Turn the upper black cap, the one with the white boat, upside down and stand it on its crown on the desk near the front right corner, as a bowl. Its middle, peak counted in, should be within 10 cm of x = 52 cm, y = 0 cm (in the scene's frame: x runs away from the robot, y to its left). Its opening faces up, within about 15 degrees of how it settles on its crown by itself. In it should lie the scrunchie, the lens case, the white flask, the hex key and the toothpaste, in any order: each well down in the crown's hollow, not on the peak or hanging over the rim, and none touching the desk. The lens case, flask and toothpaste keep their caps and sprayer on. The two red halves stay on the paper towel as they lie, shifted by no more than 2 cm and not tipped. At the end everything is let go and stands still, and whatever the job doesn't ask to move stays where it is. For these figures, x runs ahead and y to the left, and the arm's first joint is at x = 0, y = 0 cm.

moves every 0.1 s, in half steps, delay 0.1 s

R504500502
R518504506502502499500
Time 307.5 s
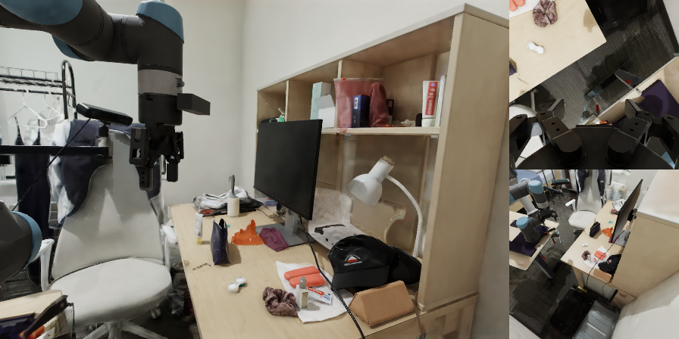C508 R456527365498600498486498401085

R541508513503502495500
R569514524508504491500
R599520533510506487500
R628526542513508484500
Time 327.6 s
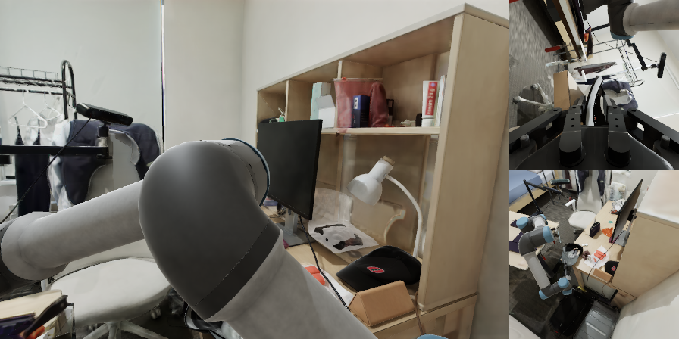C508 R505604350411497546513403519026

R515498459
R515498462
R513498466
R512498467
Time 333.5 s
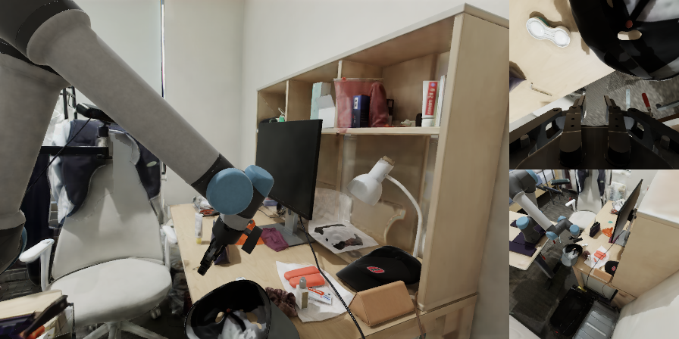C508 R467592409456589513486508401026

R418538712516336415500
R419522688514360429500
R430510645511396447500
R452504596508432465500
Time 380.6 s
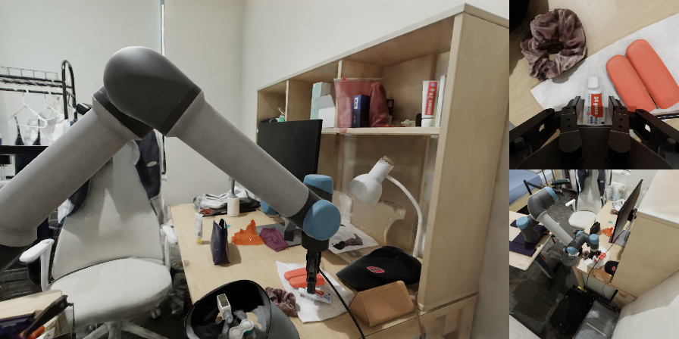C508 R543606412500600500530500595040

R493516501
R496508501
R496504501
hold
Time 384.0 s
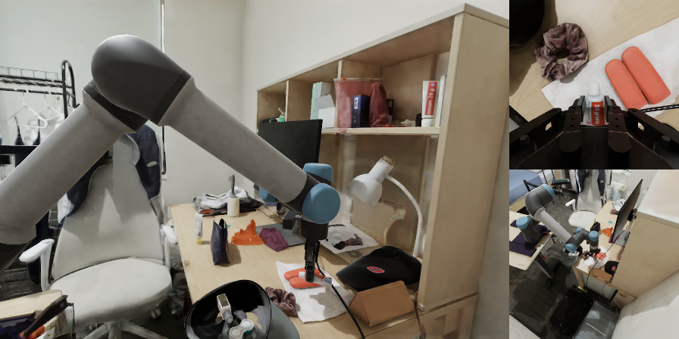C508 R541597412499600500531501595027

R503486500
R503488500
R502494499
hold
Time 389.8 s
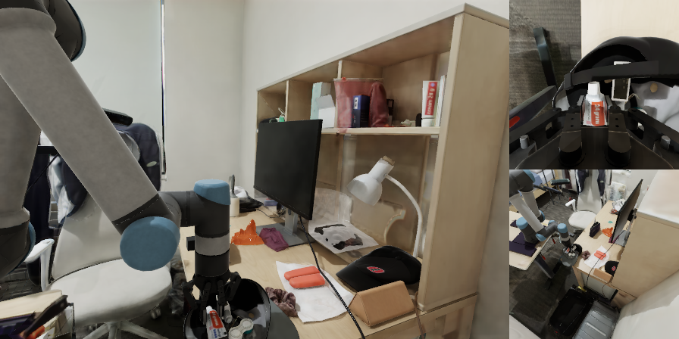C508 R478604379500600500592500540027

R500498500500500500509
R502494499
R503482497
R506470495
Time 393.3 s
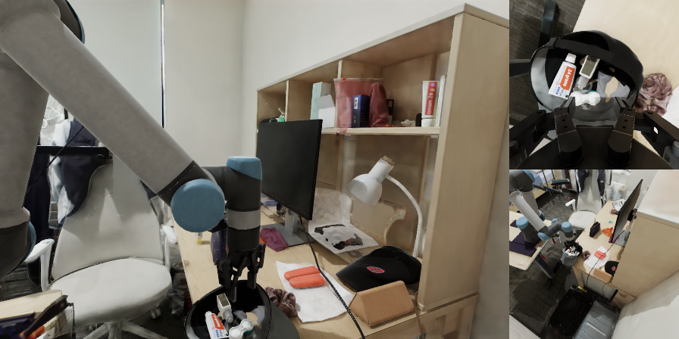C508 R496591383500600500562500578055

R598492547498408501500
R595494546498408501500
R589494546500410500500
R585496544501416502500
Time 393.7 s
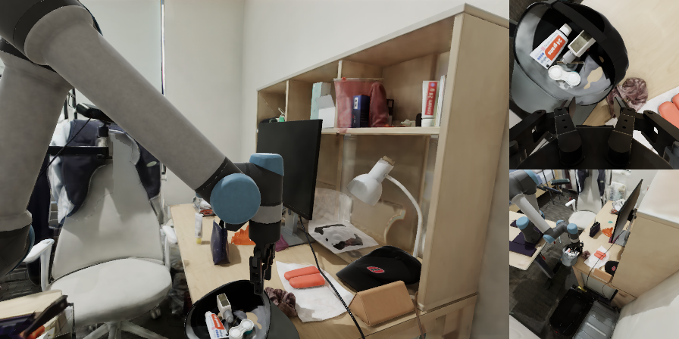C508 R508589388500600500528500596055

R577498540501422502500
R567500538501430502500
R558500533500440500500
R544502529500452500500
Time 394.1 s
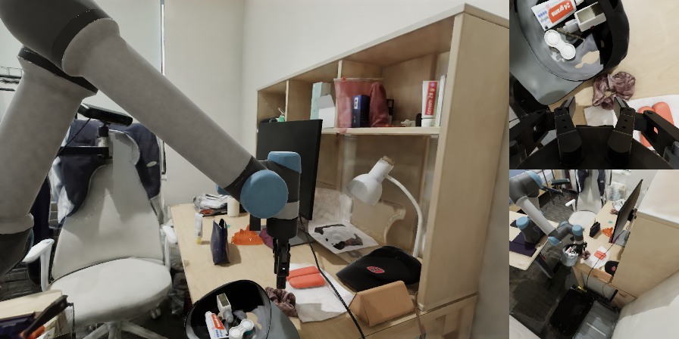C508 R518588393500600500495500600055

R531502521500464500500
R519504513498478501500
R510504510498486501500
R504504505498494501500
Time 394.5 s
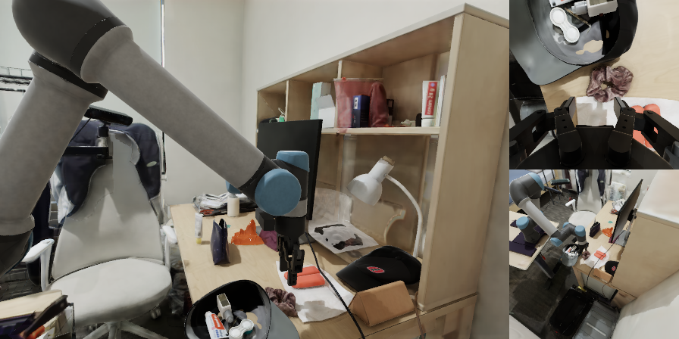C508 R523588396500600500479500598055

R501506504
R498506504
R497506503
R497504503
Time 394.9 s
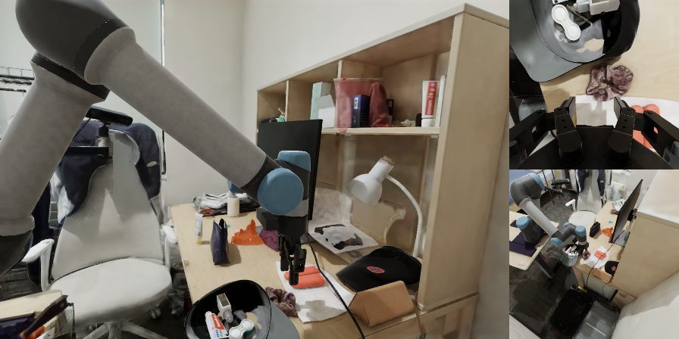C508 R524588396500600500477500597055

R498504501
hold
hold
hold
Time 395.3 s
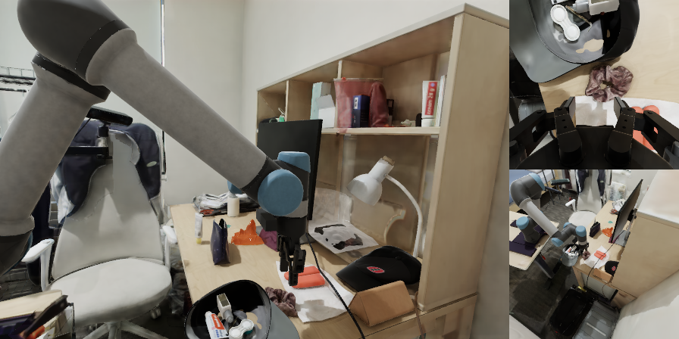C508 R523589396500600500477500597055

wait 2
R499542498
R491622495
R484662490
R482644491
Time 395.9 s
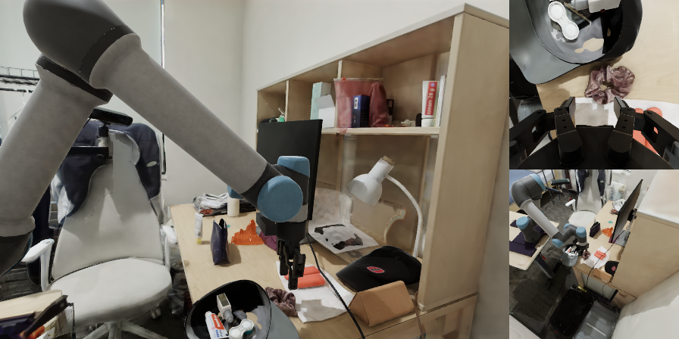C508 R523594396500600500477500597055

R485604491
R491560495
R495530497
R497516497
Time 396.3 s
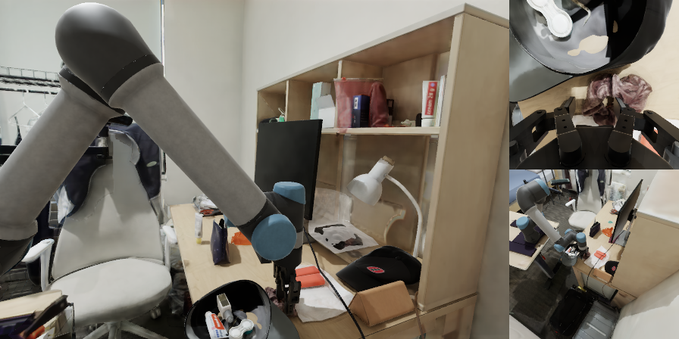C508 R521608395500600500477500597055

R497506497
hold
hold
R502496499
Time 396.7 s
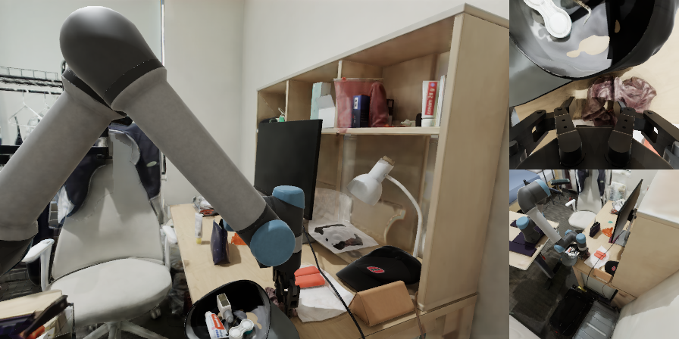C508 R521610395500600500477500597055

R503494500
R501494502
R501494502
R501494502
R504494502
R504496502
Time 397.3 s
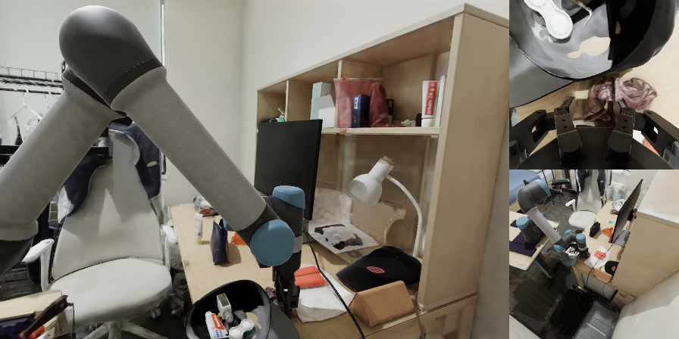C508 R521610395499600499477500597055

hold
hold
hold
hold
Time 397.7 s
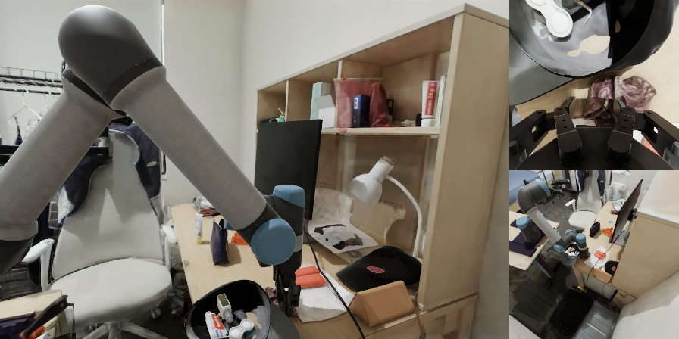C508 R521609395500600500477500597055

hold
R498504501500500500460
R498506501500500500460
R498504501500500500460
R497504500
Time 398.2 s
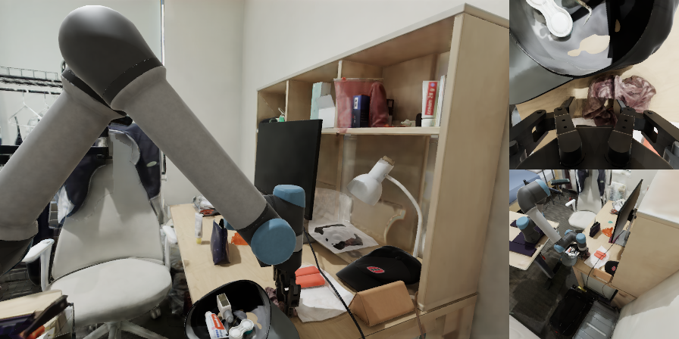C508 R522609395500600500477500597050

R497506500500498500460
R497506500500498500469
R497504500501498502482
R497504500501500502485
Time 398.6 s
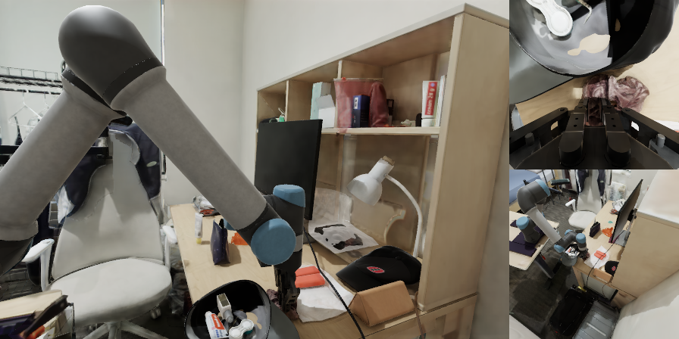C508 R522609395500600500477500597014

R496496498501500502486
R496490498500500500486
R497478497
R499464498
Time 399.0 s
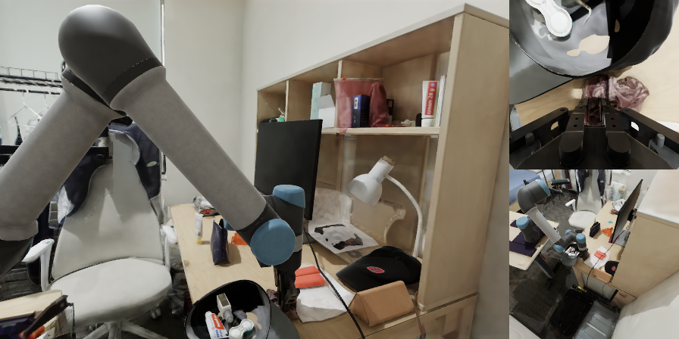C508 R521609395500600500476500597014

R500456497
R502450499
R502446499
R503448500
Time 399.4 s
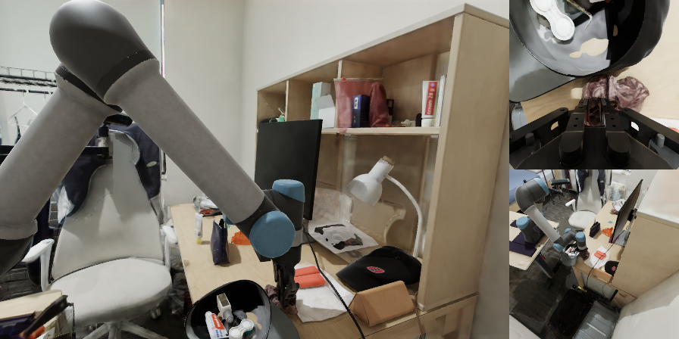C508 R521605395500600500476500597014

R503448500
R504446499
R504446499
R504444499
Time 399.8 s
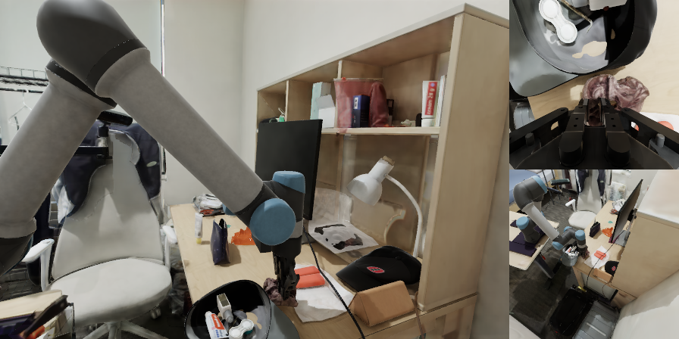C508 R521600395500600500476500597014

R504442499
R504446499
R504458499
R504470499
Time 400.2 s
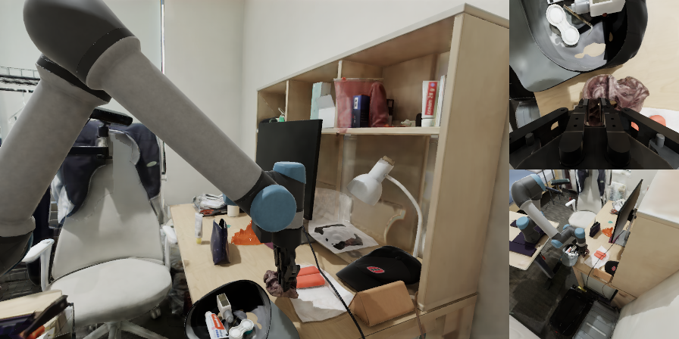C508 R521594395500600500476500597014

R504480499
R504486499
R503490500
R503494500
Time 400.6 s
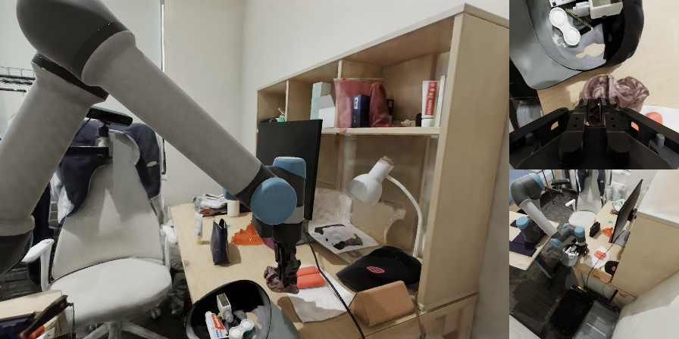C508 R521592395500600500476500597014

hold
hold
hold
hold
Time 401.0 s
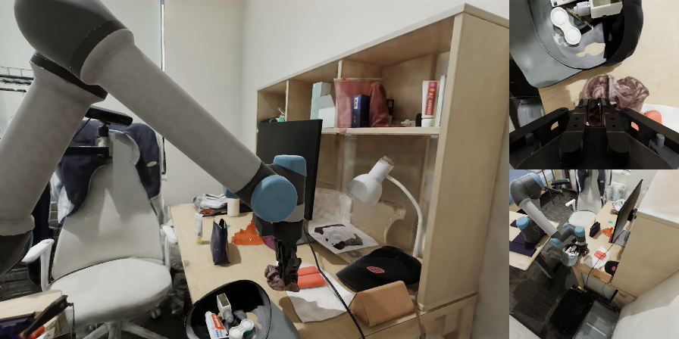C508 R521591395501600500476500597014

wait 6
R489496486
R459476451
R421454407
R385438372
R366436362
R375448380
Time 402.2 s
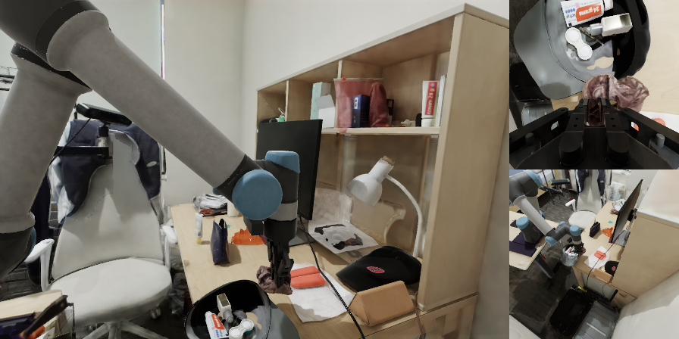C508 R514587386500600500476500597014

R407464416
R441478450
R468488474
R484492487
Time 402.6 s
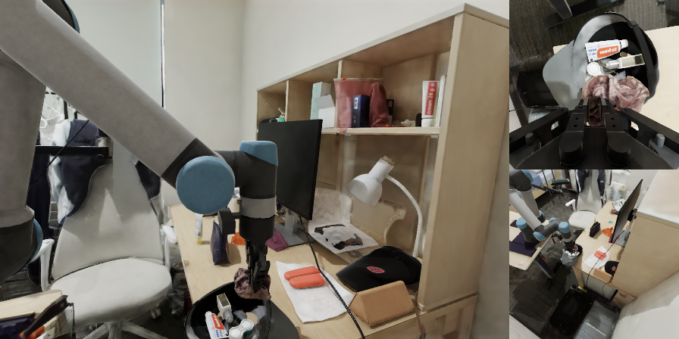C508 R502582374500600500476500597014

R492494494
R496496495
R499496498
hold
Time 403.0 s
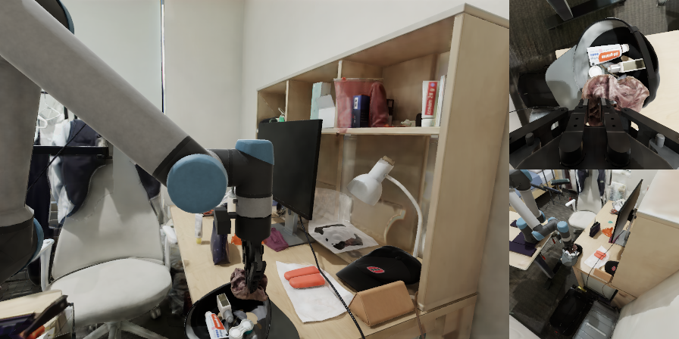C508 R500582373500600500476500597014

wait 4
R503528510
R506588529
R504648549
R499664552
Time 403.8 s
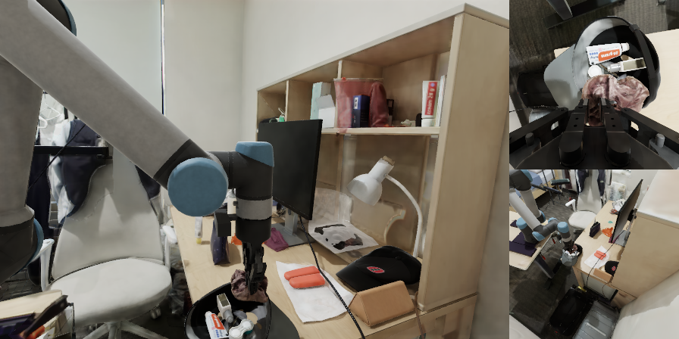C508 R501585374501600500476500597014

R496634542
R493592529
R493552516
R494528508
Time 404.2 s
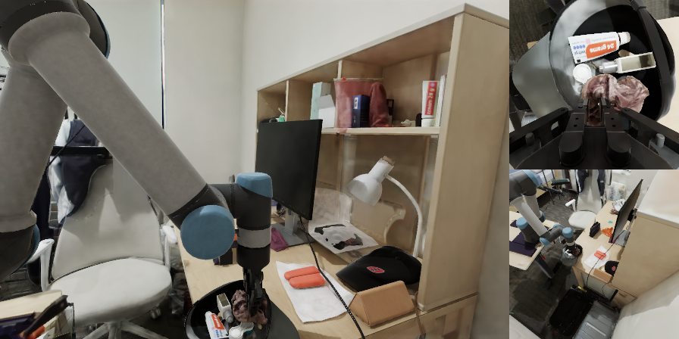C508 R501600380501600500476500597014

R495516504
R496510501
R496506501
hold
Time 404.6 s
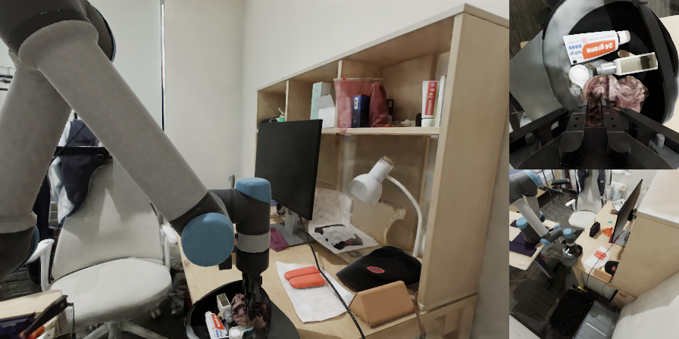C508 R500603380501600500476500597014

hold
hold
hold
R503500500500500500518
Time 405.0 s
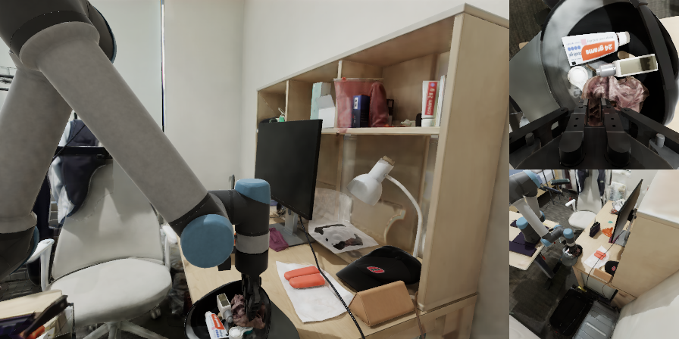C508 R500603380500600500476500597014

R503500500500500500518
R503500500500500500518
R503500500500500500518
R502496499500500500515
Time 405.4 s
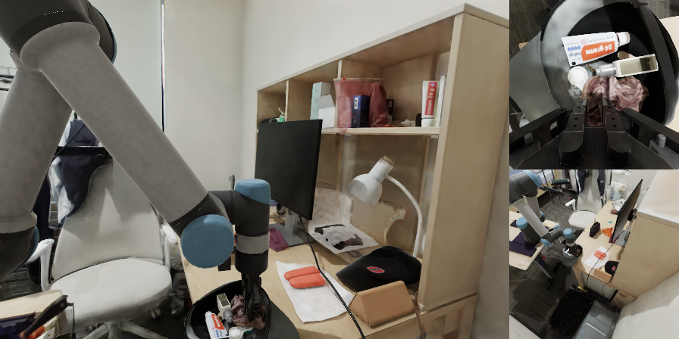C508 R500604380500600500476500597023

R502494499
R502482496
R502470490
R503460487
